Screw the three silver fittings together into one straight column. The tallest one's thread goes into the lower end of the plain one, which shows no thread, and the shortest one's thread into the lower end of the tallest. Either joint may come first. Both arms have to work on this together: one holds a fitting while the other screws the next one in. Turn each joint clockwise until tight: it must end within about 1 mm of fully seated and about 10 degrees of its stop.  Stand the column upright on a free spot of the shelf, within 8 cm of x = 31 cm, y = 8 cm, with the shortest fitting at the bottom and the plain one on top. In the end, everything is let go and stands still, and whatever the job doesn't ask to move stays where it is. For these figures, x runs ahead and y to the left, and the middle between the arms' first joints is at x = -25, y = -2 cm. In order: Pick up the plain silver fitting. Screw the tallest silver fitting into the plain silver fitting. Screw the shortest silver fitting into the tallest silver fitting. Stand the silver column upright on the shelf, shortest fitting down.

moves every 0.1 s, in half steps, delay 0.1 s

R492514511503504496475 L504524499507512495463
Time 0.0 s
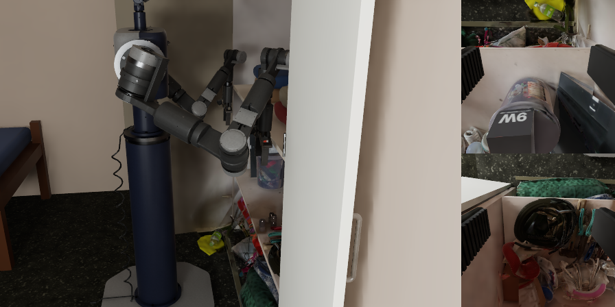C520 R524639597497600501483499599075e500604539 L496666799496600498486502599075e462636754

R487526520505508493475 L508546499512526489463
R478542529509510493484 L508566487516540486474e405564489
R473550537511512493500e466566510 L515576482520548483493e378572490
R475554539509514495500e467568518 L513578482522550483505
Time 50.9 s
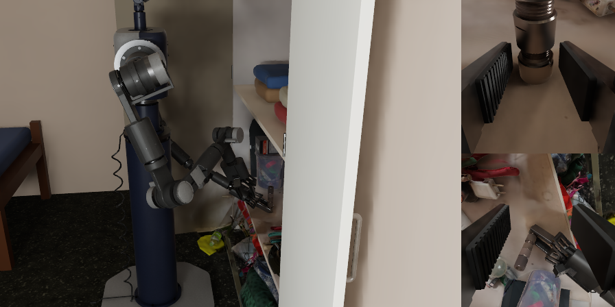C520 R518705672534587534407528523048e459654572 L547744721585539465462501408036e412659758

L483492508500500500512
L468486512500500500509
L457484518
L455486518
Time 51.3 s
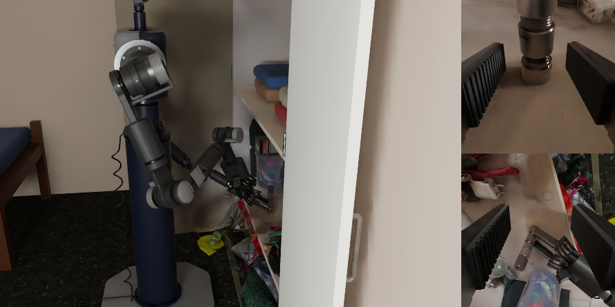C520 R518705672534587534407528523048e459654572 L544740722586538465462500407047e406660760

L457488517
L470492512
L481498508
L491500505
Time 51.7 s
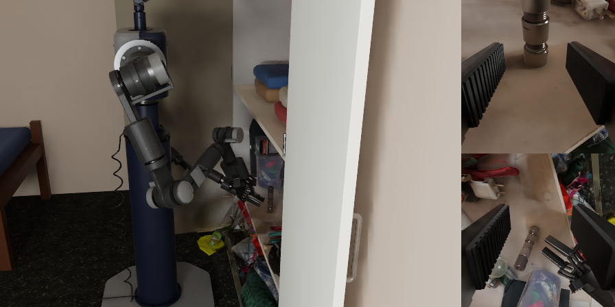C520 R518705672534587534407528523048e459654572 L537738725585538465462500407047e397660764

L496500501
hold
hold
hold
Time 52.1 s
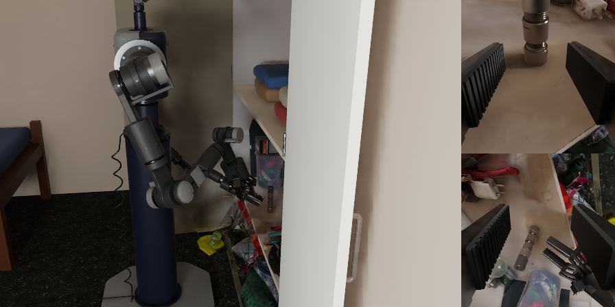C520 R518705672534587534407528523048e459654572 L536738725585538465462500407047e396660764

hold
hold
hold
hold
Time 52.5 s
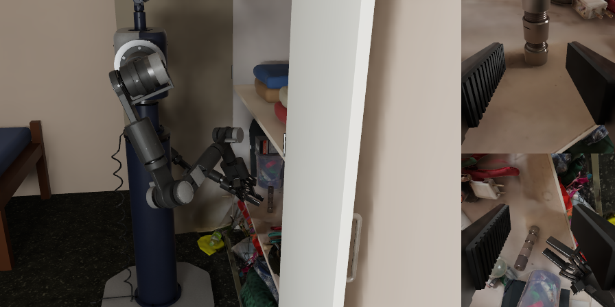C520 R518705672534587534407528523048e459654572 L536738726585538465462500407047e396660764

hold
hold
hold
hold
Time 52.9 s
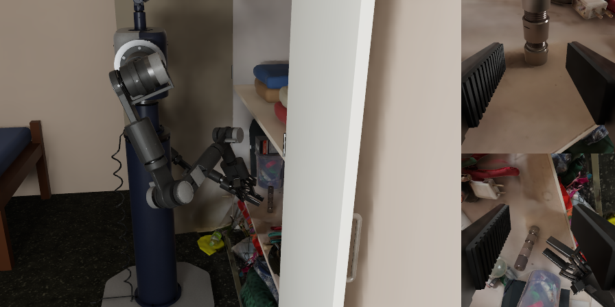C520 R518705672534587534407528523048e459654572 L536738726585538465462500407047e396660764

hold
hold
hold
hold
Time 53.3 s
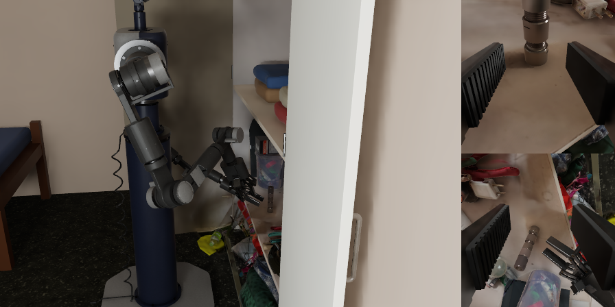C520 R518705672534587534407528523048e459654572 L536738726585538465462500407047e396660764

done
